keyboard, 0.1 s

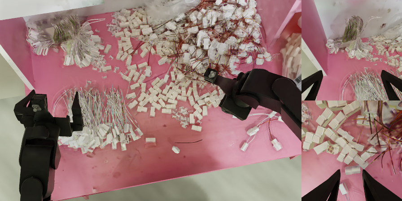R 202 1037 348, -19 98 10, 49 1 87, 38. L -223 935 333, 5 34 94, 100 0 -5, 99. Camera 1053, 0 95 33, 100 0 0

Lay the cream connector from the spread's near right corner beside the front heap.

-
